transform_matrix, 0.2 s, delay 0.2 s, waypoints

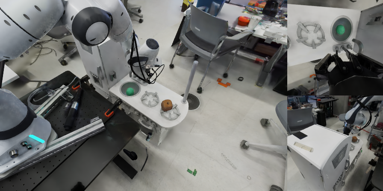R 685 27 144, 14 32 -94, -3 95 32, 38. Camera 101 -501 900, 47 41 -78, 67 -74 0
matrix: -0.990 -0.033 0.138 0.685 0.013 0.947 0.321 0.027 -0.141 0.320 -0.937 0.144; gripper: 0.038

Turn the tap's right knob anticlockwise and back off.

matrix: -0.970 -0.110 0.219 0.701 -0.020 0.925 0.378 0.032 -0.244 0.362 -0.899 0.107
